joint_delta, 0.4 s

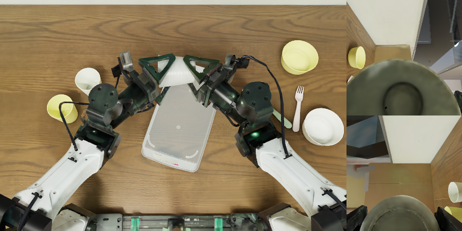R joints 23 78 38 40 -25 89, 363 -24 277, 67 74 -2, -2 -1 -100, 62. L joints -24 78 38 40 25 -91, 357 18 279, 67 -74 -2, 2 0 100, 92. Camera 35 16 889, 32 -1 -95, 0 -100 1

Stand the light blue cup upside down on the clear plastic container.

R500501502500500500495 L586401483354574566501
